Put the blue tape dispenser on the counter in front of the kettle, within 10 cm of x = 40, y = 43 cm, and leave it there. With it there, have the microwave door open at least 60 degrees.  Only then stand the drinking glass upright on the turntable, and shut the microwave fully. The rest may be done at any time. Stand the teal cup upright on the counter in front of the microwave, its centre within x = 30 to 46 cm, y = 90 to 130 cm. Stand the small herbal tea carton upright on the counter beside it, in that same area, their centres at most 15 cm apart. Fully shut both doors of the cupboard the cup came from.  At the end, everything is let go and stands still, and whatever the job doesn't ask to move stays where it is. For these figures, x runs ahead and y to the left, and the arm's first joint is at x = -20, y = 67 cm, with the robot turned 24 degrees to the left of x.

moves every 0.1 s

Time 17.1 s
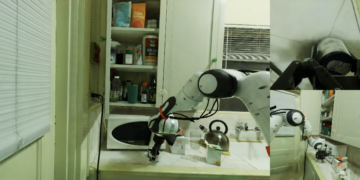C502 R545627470484598508453500412054e591498373

R501501499500500499460
R501491499500500499460
R501482499500500499460
R501476499500500499460
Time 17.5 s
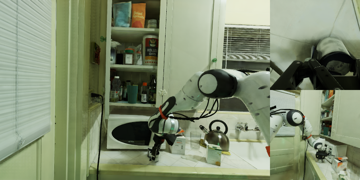C502 R545627470484598508453500412053e591498373

R501471498
R502475496
R503481494
R504487493
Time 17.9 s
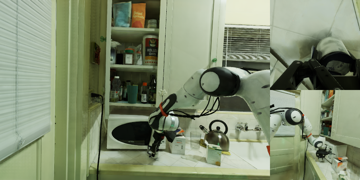C502 R544621471483598510453501412053e591496371

R504491493
R503493494
R502494495
R501497496
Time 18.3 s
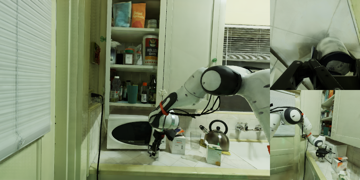C502 R545619470485598508454500411053e592495370

R501499497
R502501498
R502502499
hold
